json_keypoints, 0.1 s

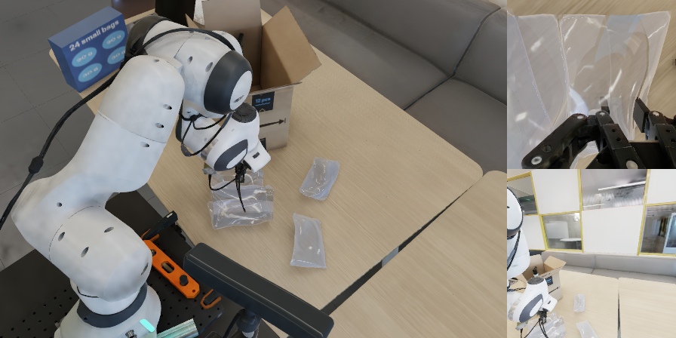R 512 191 27, 10 17 -98, 73 66 19, 33. Camera -40 -424 1098, 44 44 -78, 72 -70 1
{"arm": {"points": [499.9, 171.5, 144.4, 492.9, 174.1, 21.8, 531.1, 208.8, 31.6]}}

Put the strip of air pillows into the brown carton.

{"arm": {"points": [499.7, 171.6, 144.4, 504.6, 185.0, 24.8, 519.2, 198.1, 28.6]}}
